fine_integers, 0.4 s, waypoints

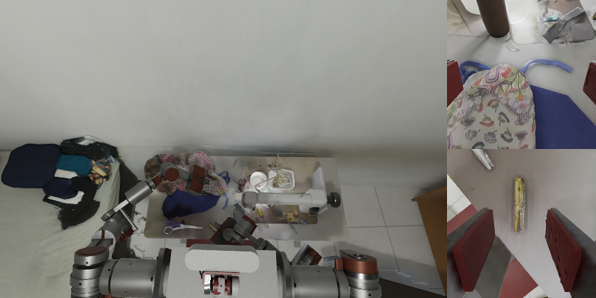R 223 44 101, 24 31 -92, 79 -62 0, 35. L 448 83 122, -8 -74 -67, -99 11 0, 84. Camera 28 -12 1475, 44 3 -90, 4 -100 -1
22291,4399,10053,-26257,-12777,-5322,3509,44800,8348,12235,16204,-18034,7176,8400

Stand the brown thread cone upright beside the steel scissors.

22310,4356,9947,-26303,-12691,-5208,3430,48330,-1645,12164,15107,-17425,7720,8388
